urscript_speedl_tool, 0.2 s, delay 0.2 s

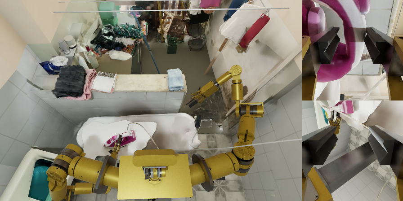R 264 1048 548, -70 64 -32, 66 75 5, 44. L -253 1330 389, 23 4 97, 5 -100 3, 37. Camera 1458, 0 87 48, 100 0 0

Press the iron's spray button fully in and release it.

speedl(in_tool([0.000, 0.000, 0.000, 0.00, 0.00, 0.00]), a=5) # right
rq_move(127) # right
speedl(in_tool([-0.002, -0.013, 0.004, -0.01, 0.05, -0.03]), a=5) # left
rq_move(255) # left
